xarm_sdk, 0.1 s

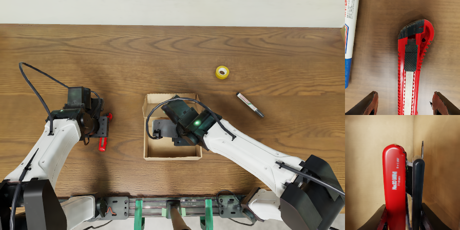R 252 -14 82, 24 18 -95, 97 1 25, 28. L 266 265 48, 20 0 -98, -2 -100 0, 52. Camera 60 29 788, 33 -4 -94, -1 -100 3
right.set_servo_cartesian([251.6, -13.9, 82.4, 165.4, -10.1, 93.5])
right.set_gripper_position(253)
left.set_servo_cartesian([266.3, 264.9, 47.9, 179.9, -11.3, -1.0])
left.set_gripper_position(470)

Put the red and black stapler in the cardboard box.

right.set_servo_cartesian([247.0, -21.0, 57.4, 165.4, -8.7, 92.1])
right.set_gripper_position(0)
left.set_servo_cartesian([254.6, 260.8, 30.1, 180.4, -9.3, -1.6])
left.set_gripper_position(468)
